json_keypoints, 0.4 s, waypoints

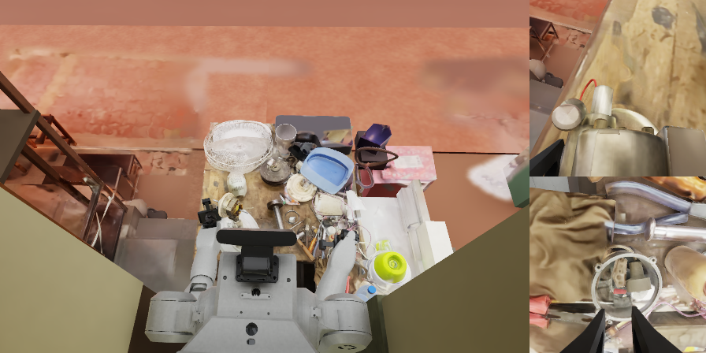R 382 -344 116, 1 7 -100, 100 -5 1, 20. L 634 312 21, 73 21 -65, 28 -96 1, 80. Camera -106 -38 1623, 51 3 -86, 2 -100 -2
{"right": {"points": [380.4, -351.7, 235.3, 361.9, -342.8, 115.4, 402.2, -344.7, 115.8]}, "left": {"points": [546.3, 287.4, 99.4, 648.2, 264.2, 21.9, 619.8, 360.3, 20.7]}}

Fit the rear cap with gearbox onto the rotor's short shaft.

{"right": {"points": [380.4, -351.7, 235.4, 362.1, -342.8, 115.4, 402.1, -344.6, 115.9]}, "left": {"points": [545.8, 285.0, 134.5, 643.1, 282.4, 58.3, 626.2, 338.6, 57.4]}}
